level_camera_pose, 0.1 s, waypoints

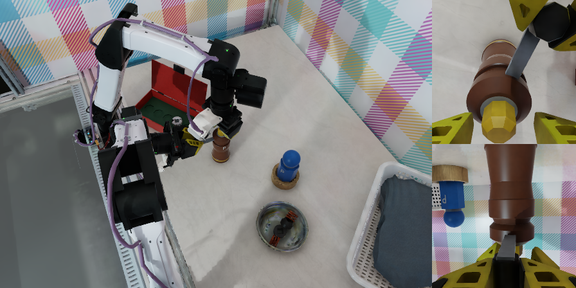R -48 743 506, 91 31 28, -29 -1 96, 17. L 15 729 538, 0 100 3, -72 -2 69, 44. Camera 865, 0 83 56, 100 0 0
R488686377591531528471499596017 L504682384500600503428498569044

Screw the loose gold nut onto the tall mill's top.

R488686376590531529470499595049 L504674383499600501425499566047
